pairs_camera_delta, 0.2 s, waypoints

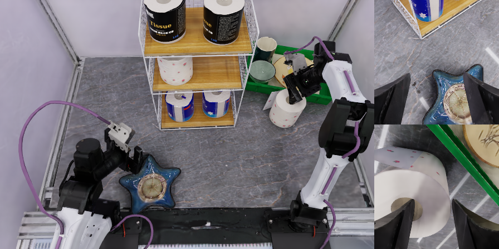R 412 -103 1016, -19 18 97, 86 -44 25, 55. L -161 74 851, 54 -46 71, 82 48 -31, 75. Camera 956, -3 -49 -87

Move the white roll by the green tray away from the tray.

R: position x=-1 y=+0 z=+8 rotation rx=+1.5 ry=+0.7 rz=+0.0 grip=-23 | L: position x=+0 y=-1 z=+0 rotation rx=+0.3 ry=+0.2 rz=-0.6 grip=+1
